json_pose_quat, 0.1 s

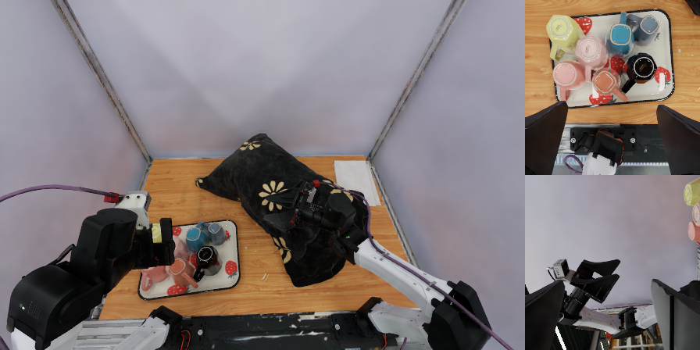R 267 -4 317, 45 89 -1, -18 8 -98, 81. L 153 282 354, 73 0 -68, 0 -100 -1, 85. Camera -66 33 891, 62 -3 -79, -4 -100 1
{"right": {"position": [0.267, -0.004, 0.317], "rotation": [0.696, -0.672, 0.232, -0.098], "gripper": 0.081}, "left": {"position": [0.153, 0.282, 0.354], "rotation": [0.003, -0.917, 0.001, -0.398], "gripper": 0.085}}

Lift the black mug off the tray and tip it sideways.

{"right": {"gripper": 0.080}, "left": {"position": [0.164, 0.267, 0.315], "rotation": [0.002, -0.945, 0.061, -0.322]}}
